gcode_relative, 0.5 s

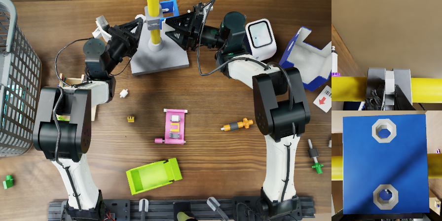R 517 21 183, 30 95 0, -3 1 -100, 52. L 537 113 180, 82 -58 0, 1 0 100, 8. Camera 44 41 903, 29 0 -96, -2 -100 0

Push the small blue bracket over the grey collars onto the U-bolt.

T1 G91 G1 X0.4 Y10.5 Z0.0 A0.0 B0.0 C0.0 S11.0
T2 G91 G1 X0.0 Y0.0 Z0.2 A0.0 B0.0 C0.0 S0.0
